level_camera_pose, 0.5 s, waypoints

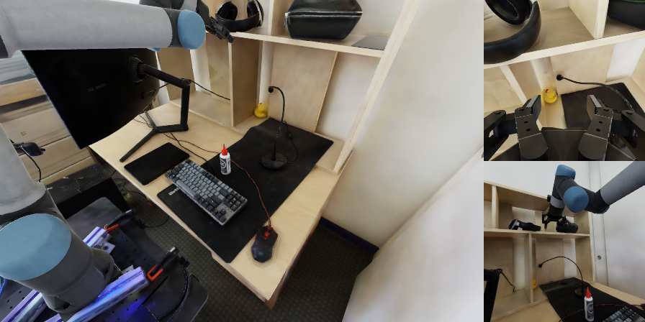R -61 129 828, 61 56 56, 63 8 -77, 57. Camera 620, 0 66 75, 100 0 0
R485532457561556556563508423057

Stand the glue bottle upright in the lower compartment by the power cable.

R477570424555553565575504434074
